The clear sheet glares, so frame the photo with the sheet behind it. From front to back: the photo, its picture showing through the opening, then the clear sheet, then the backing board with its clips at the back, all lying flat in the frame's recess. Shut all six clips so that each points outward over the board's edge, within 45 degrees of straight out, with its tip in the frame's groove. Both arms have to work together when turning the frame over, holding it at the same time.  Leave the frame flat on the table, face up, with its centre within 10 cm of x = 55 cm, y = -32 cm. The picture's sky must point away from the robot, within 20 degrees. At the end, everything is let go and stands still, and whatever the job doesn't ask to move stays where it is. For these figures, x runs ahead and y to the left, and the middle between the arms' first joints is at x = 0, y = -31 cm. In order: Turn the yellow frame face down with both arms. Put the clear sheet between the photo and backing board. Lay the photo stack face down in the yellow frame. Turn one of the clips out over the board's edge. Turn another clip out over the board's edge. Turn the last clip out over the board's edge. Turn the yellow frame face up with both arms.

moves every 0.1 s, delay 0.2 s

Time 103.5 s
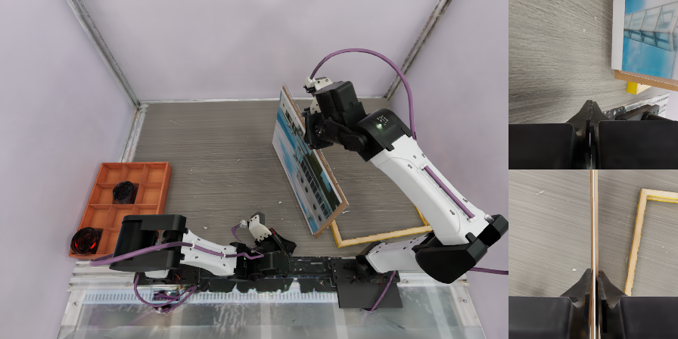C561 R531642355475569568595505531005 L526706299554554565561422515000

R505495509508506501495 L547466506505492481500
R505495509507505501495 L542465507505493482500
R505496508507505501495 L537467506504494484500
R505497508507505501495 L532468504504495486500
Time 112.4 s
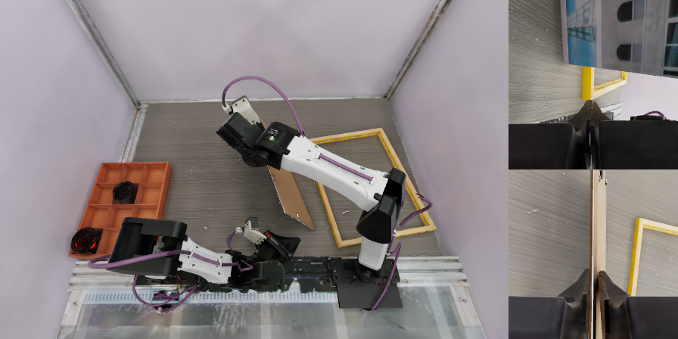C561 R500653360500560580589464527008 L526694300556532576539409510000

R506501497500501497500
R502501498
hold
hold
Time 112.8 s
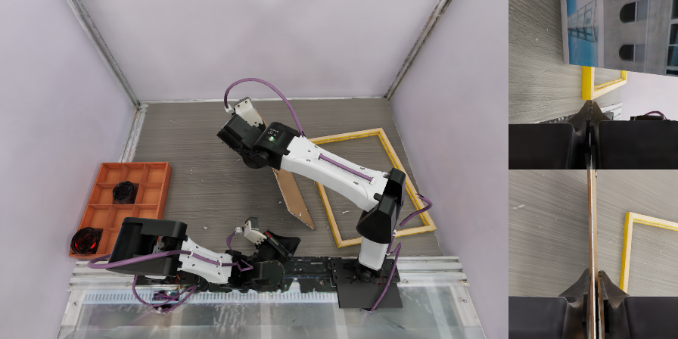C561 R503653359505560580589460524007 L526694300556532576539409510000

hold
R499501500500500500492
R499501500500500500492
R499501500500500500495
R499501500500500500495
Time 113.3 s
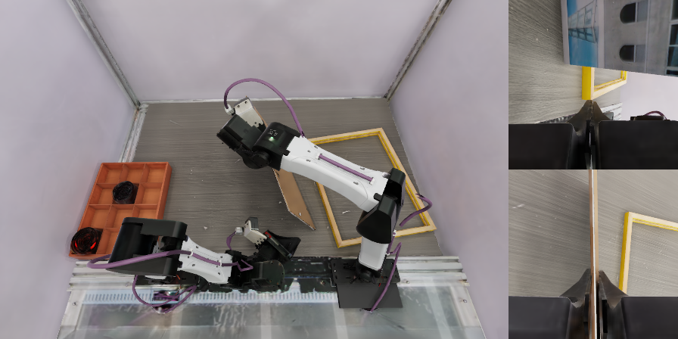C561 R503653359505559580588460524006 L526694300556532576539409510000

R499501500500500500495
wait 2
R501497500500500501495
R502493501
R506484502499500503495
R509476503499500505495
R509474502499499505495
R510469504499499507495
R511467506500500508495
R511465506501500508495
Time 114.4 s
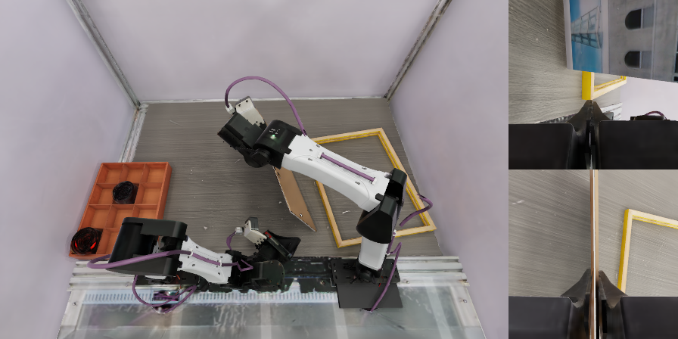C561 R504652358505561579588461525005 L526694300556532576539409510000

R511466505502500508495
R509468504502499507495
R508470503502499507495
R508467503503499508495
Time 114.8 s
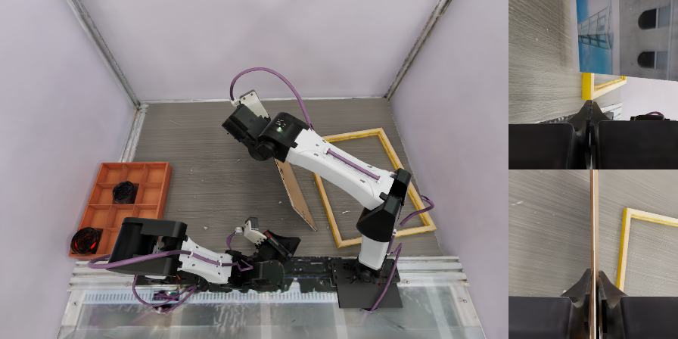C561 R506649359504563577590463525005 L526694300556532576539409510000

R508466504504499508495
R509465504504499508495
R509465504504499508495
R508465504504499508495
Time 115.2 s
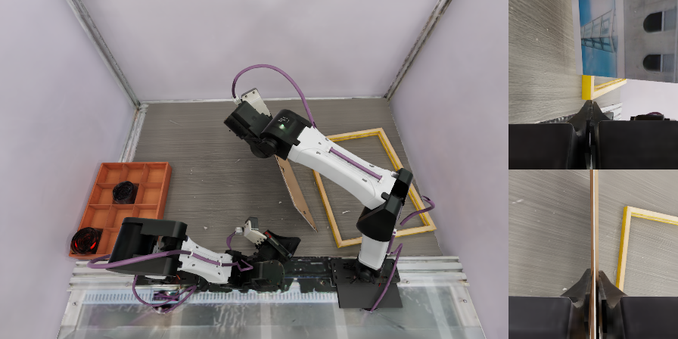C561 R507648360504565576590465526005 L526694300556532576539409510000

R507467503504499507495
R507469502504498507495
R506471502504498506495
R506472503504498506495
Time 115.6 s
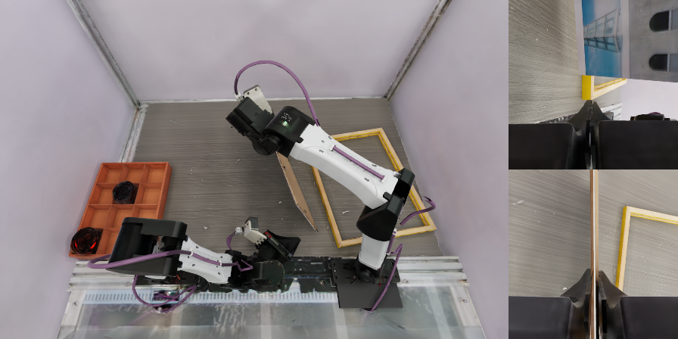C561 R507647360503565576591466525005 L526694300556532576539409510000

R506473503505499506495
R504477502505499505495
R501486500503499503495
R497496501
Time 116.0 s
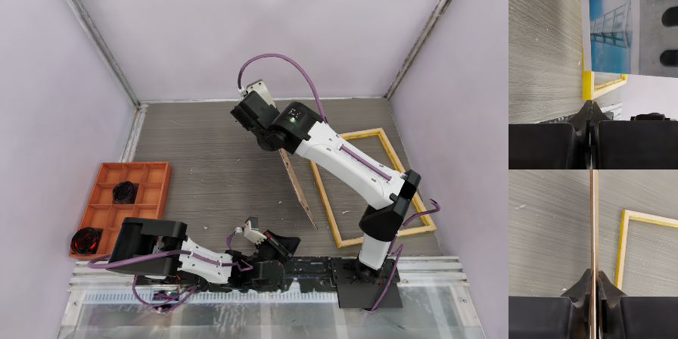C561 R509642360500564577591469526005 L526694300556532576539409510000

R495504503
R495508503
R495508502
R495508502
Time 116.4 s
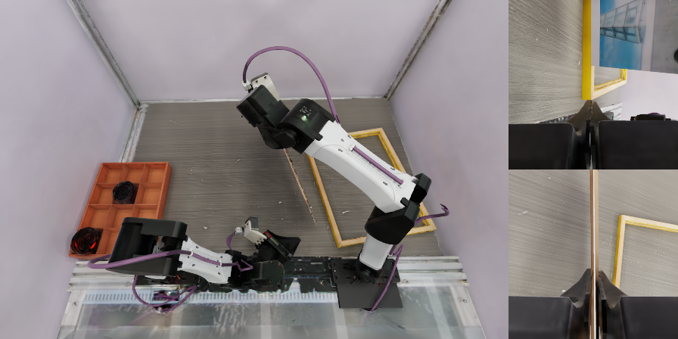C561 R510637360498561579592470525005 L526694300556532576539409510000

R496508502
R496508502
R497508501
R498508501
R499505500
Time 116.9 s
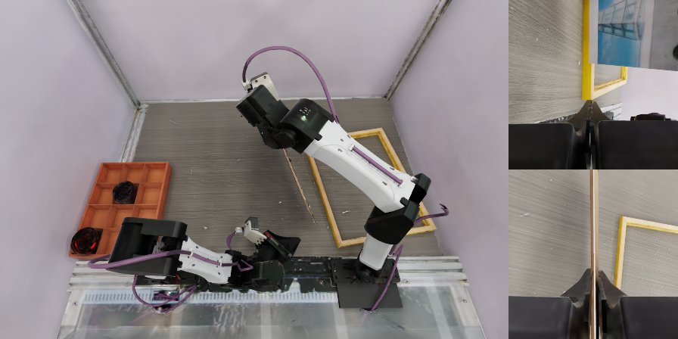C561 R509638360498561579592471525005 L526694300556532576539409510000

R500503499
R501502499
hold
hold
hold
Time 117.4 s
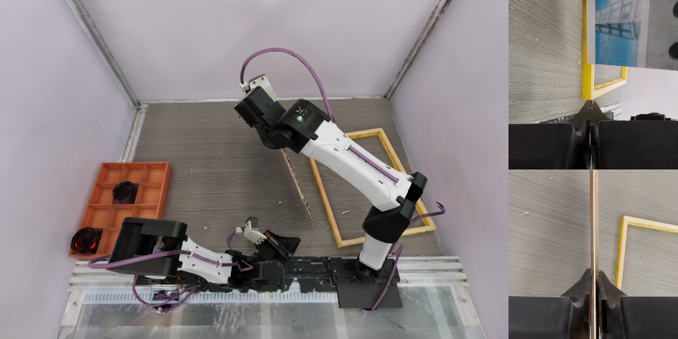C561 R509639361498562579592470526005 L526694300556533576539409510000

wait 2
R506496499501501498495
R512493498502501496495
R522491496503502490495 L498500501
R531488494504502484495 L497499501
R537488493506503478495 L484496506501502502514
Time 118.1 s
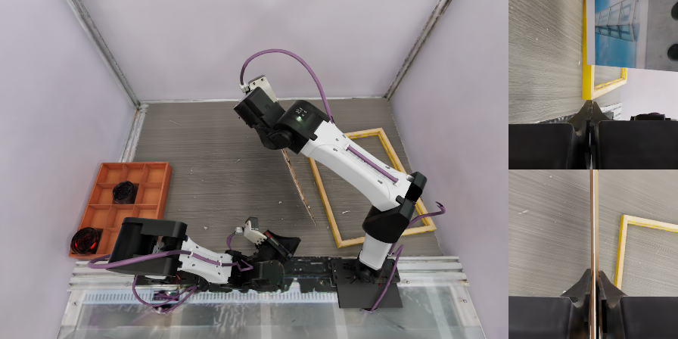C561 R509640361499562578592469526005 L526694300556533576539409510000

R540489491508503474495 L471492512502502503507
R540491492508504474495 L458489517503503505509
R537491491508503476495 L453490521504503507500
R534489492509503479495 L453495520504503509500
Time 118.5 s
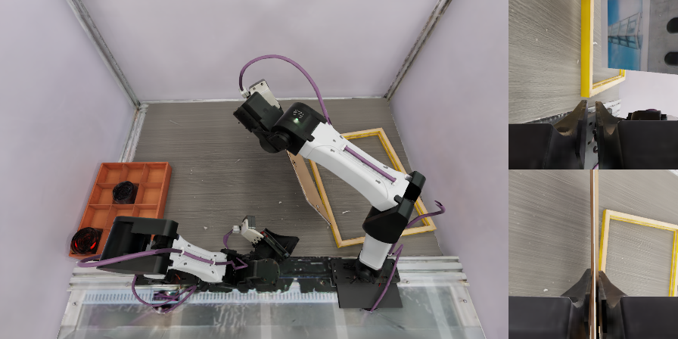C561 R514642360509561579587456524005 L522692301558532575539408509008

R534490493509502479495 L453501518504504512506
R533491494510502480495 L453505517504505513506
R531492495511502480495 L453507516504505514505
R531494496511502480495 L453508516504505515507
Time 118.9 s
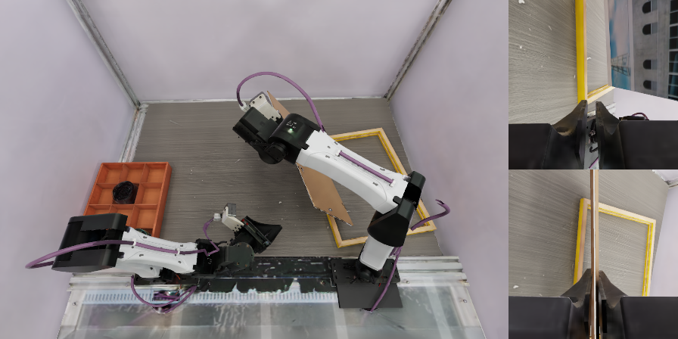C561 R520646358520557580578442522005 L510684307559530575539408506012

R531496497511502479495 L454509515504506516506
R531496498511502479495 L455512514503506517505
R532499498511503479495 L459514517502507518506
R533502499511503478495 L464515520501508519506
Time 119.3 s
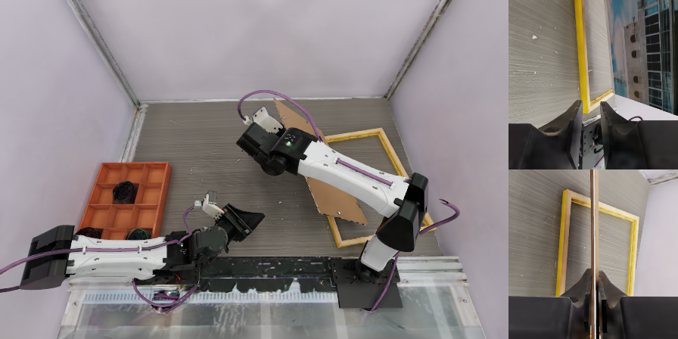C561 R526652357527551582570431519005 L496677314559528576541409502020

R533502499511503479495 L471517520501509519505
R533502500510503479495 L480510521500510517507
R532501500511503479495 L489497522501512513506
R532500501511503479495 L494486527502512509500
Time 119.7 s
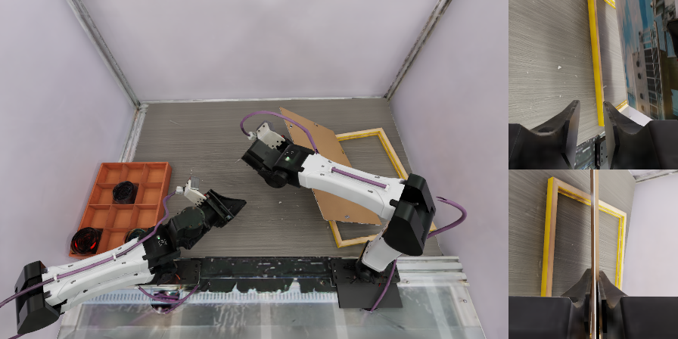C561 R531661357534544583560422517005 L483677324555533577551414500026

R533502502511504479495 L495483530503512508506
R533502503510505479495 L496484530503513508506
R532502503510505480495 L496482530504513507505
R531503502510505480495 L495479532504512506507
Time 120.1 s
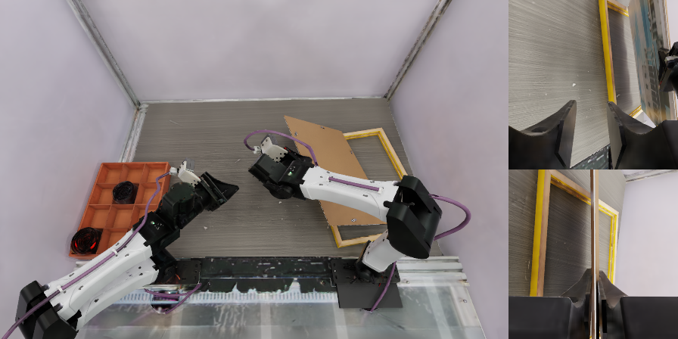C561 R537671356537537585551415515005 L478674335553538576559419499034

R530504501510505481495 L495479533505512506507
R528504501509505482495 L494478533505511506505
R524500502509506483495 L494480532505510505506
R521497502507506485495 L495484527504509505506
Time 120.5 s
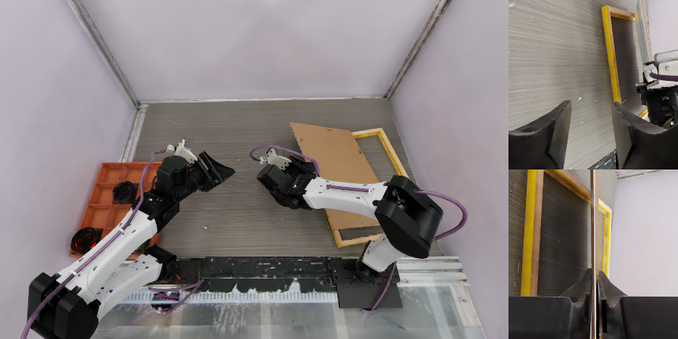C561 R543680357540529587542410511005 L474668347555541573564423495042

R518496501506506485495 L496487523504508504500
R517498499504506485495 L497490518503507504500
R517499497503506485495 L497492516503506503500
R516497497502507486495 L497495512502505502500
